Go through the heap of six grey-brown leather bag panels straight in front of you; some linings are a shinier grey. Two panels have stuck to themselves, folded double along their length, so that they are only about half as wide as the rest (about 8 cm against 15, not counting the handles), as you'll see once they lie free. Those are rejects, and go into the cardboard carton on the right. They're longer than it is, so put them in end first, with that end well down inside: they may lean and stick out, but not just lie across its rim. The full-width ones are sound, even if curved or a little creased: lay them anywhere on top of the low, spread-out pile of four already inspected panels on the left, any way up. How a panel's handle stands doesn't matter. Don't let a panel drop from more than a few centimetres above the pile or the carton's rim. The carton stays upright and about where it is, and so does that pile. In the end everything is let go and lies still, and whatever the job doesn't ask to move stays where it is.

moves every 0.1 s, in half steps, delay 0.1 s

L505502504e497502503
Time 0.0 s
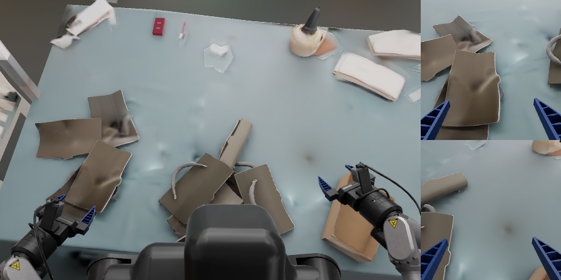C566 R611756331468557576592500538102e623703212 L403758305527556578594501466102e424736203

L515510516498502496500e495506512
L533522533496506492500e489512525
L550532550495510488500e483518538
L568538563492512485500e481522550
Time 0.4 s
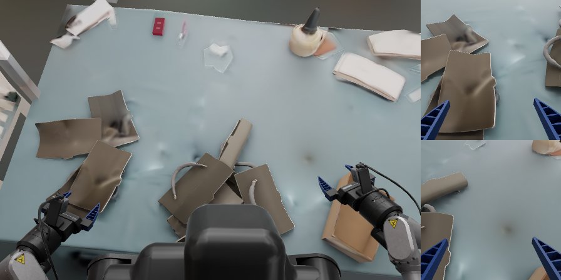C566 R611756331468557576592500538102e623703212 L407761309531557576593497464102e423737206

L584542571489514485500e481524560
L598546576488518487500e479522568
L610548577488520490500e479520577
L620548572485522493500e480518583
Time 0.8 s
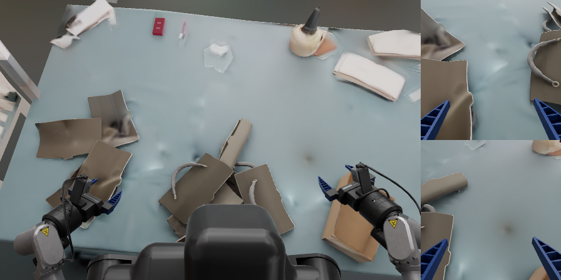C566 R611756331468557576592500538102e623703212 L424770323544559567588485456102e419741218

L625546566483524499500e482514587
L624544558483524504500e483510591
L619544548485524508500e487504589
L608544539486522514500e489498587
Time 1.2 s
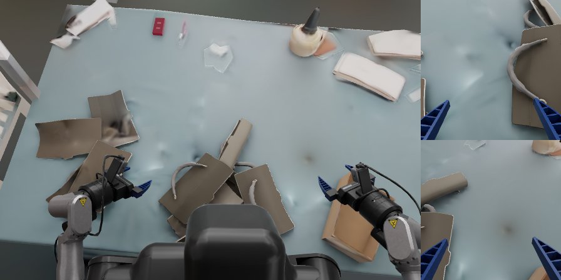C566 R611756331468557576592500538102e623703212 L448780335553567552581478446102e416744235

L595542530487520518500e491492584
L581540524492518522500e494488579
L564540520493516523500e495486571
L550536516496516523500e497482566
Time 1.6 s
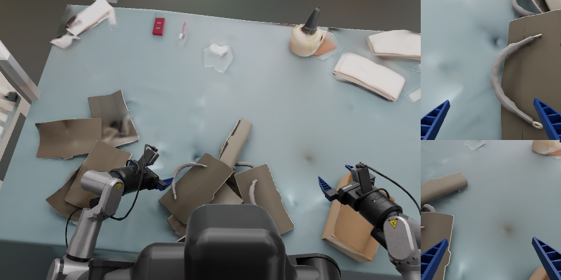C566 R611756331468557576592500538102e623703212 L465789341549578540577484438102e414742251

L534532516499512523500e496482557
L521526512500510521500e497482547
L513520509502508520500e499484538
L508514509501504514500e500488528
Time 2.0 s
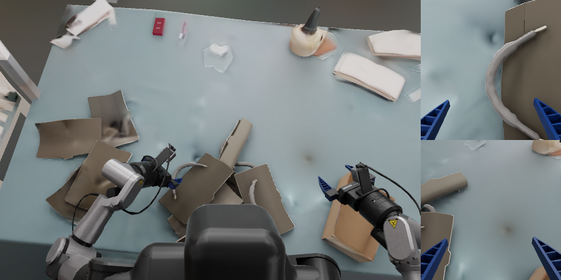C566 R611756331468557576592500538102e623703212 L471795344539585536573495432102e414739261

L506510505501504508500e499492517
L500504503e499496507
hold
hold
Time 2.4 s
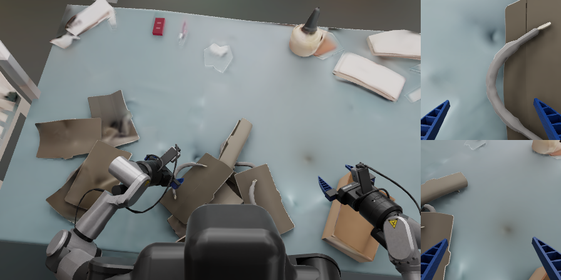C566 R611756331468557576592500538102e623703212 L472797345535587535572499431102e414738265

hold
hold
L499500502500500500460
L500500500500500500460
L500500500500500500460
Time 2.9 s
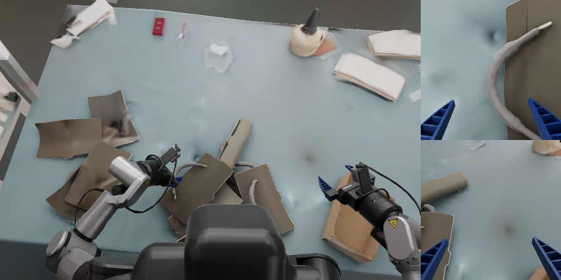C566 R611756331468557576592500538102e623703212 L472797345535587535572499431080e414738265

L500500500500500500468
L500500500500500500481
L500500500500500500493
hold
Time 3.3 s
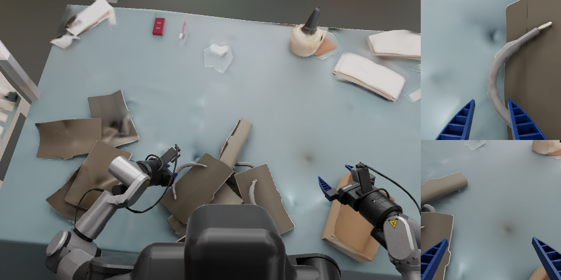C566 R611756331468557576592500538102e623703212 L472797345535587535572499431039e414738265

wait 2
L503510505
L505520510
L511524509
L511520509
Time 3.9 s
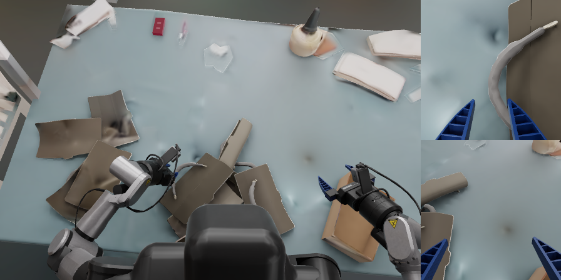C566 R611756331468557576592500538102e623703212 L472799346535587535572499431039e415738266

L511518509
L508516509
L506514505
L506512505
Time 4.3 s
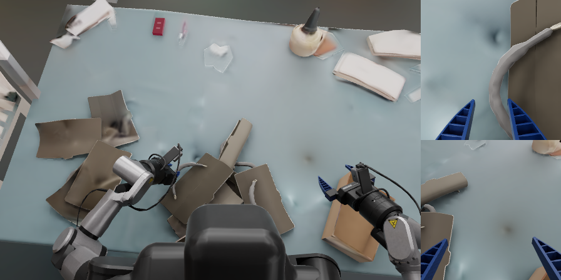C566 R611756331468557576592500538102e623703212 L473803348535587535572499431039e417739267

L509512505
L509512505
L507510504
L507510504
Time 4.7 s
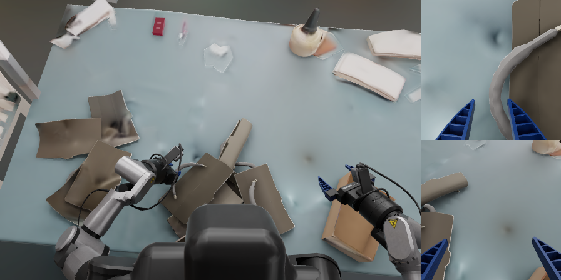C566 R611756331468557576592500538102e623703212 L474805349535587535572499431039e418740267

L507508504
L506508502
L506506502
L506508502
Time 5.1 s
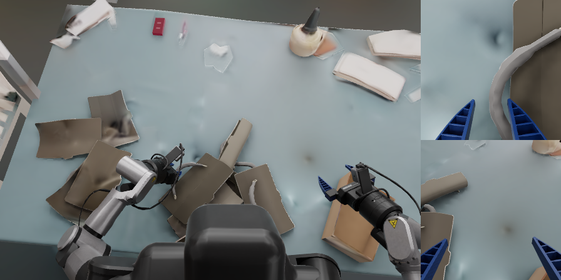C566 R611756331468557576592500538102e623703212 L475807350535587535572499431039e419740268

L507506504
L506506502
L506506502
L506508502
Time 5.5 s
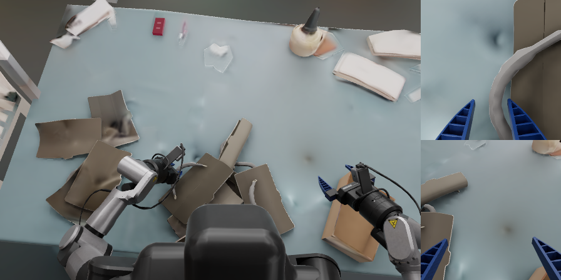C566 R611756331468557576592500538102e623703212 L475808350535587535572499431039e420741268

L506508502
L506506502
L506506502
L506506502
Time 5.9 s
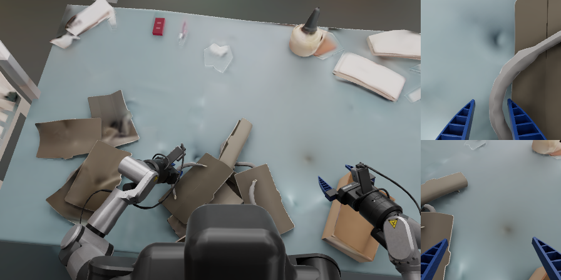C566 R611756331468557576592500538102e623703212 L476809351535587535572499431039e421741269

L504504501
L504502501
L504500501
L504500501
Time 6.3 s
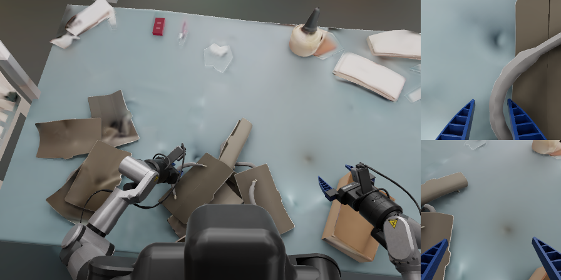C566 R611756331468557576592500538102e623703212 L476810351535587535572499431039e421741269

L503500500
L504500498
hold
L503502500500498500461
L500502500500498500461
L501500498500500500475
L498500499500500500486
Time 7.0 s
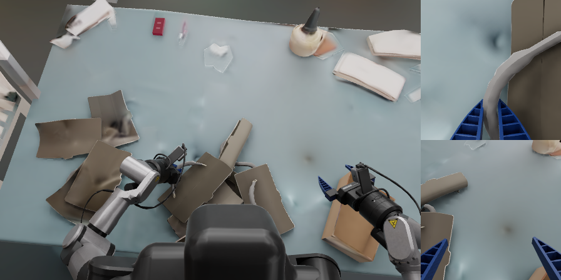C566 R611756331468557576592500538102e623703212 L477810351535587536573499431015e422741269

L497500500500500500486
L497500500500500500486
hold
hold
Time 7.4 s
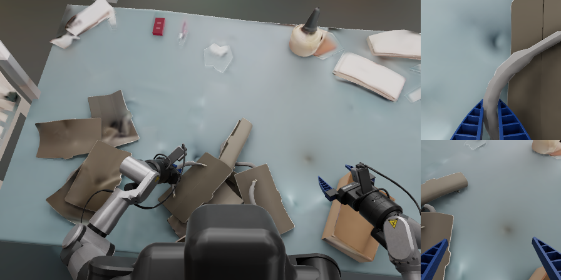C566 R611756331468557576592500538102e623703212 L477810351535587536572499431015e421741269

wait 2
L500468506e493492505
L504398508500498497490e476476519
L506340508503500497490e467460530
L503360503e472464526
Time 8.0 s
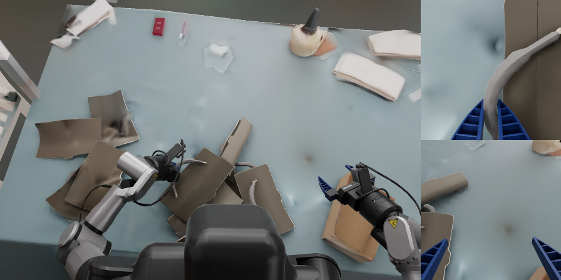C566 R611756331468557576592500538102e623703212 L476798351535587534573497432014e419739271

L503432500e488482514
L503484500
hold
hold
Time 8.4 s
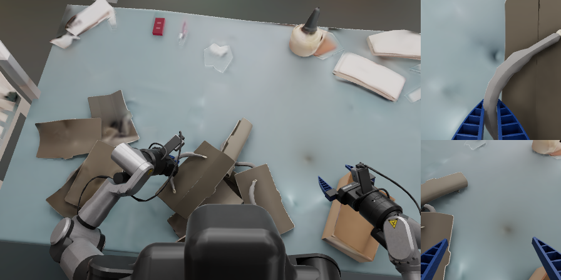C566 R611756331468557576592500538102e623703212 L476785351536586536573499431013e415735273

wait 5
L478504510500496503490e499498502
L416510537501486508490e490494497
L329516565501474514490e477488491
L252520570501462517490e465480483
L206516550500454518490e458476475
